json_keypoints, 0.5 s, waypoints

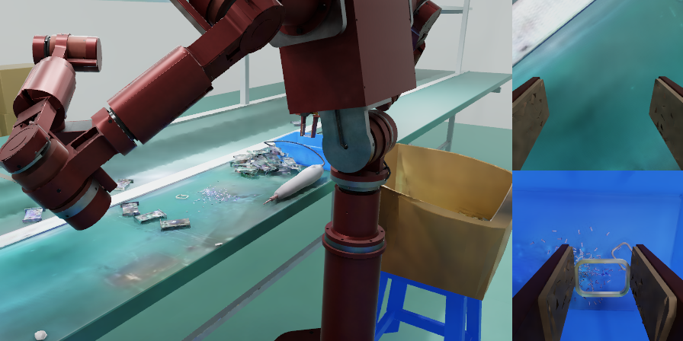R 267 -357 92, 0 17 -99, 100 6 1, 29. L 380 432 113, 22 -16 -96, -59 -80 0, 55. Camera -444 939 440, 55 -78 -31, -82 -58 0
{"right": {"points": [267.8, -378.0, 210.0, 243.0, -359.0, 91.6, 291.5, -355.8, 91.9]}, "left": {"points": [353.8, 450.4, 228.4, 357.6, 401.7, 112.6, 401.9, 461.6, 112.8]}}

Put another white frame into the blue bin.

{"right": {"points": [266.3, -388.1, 143.6, 242.4, -368.7, 25.4, 287.2, -366.1, 25.3]}, "left": {"points": [353.1, 451.2, 228.1, 357.6, 401.5, 112.8, 402.0, 461.7, 112.8]}}
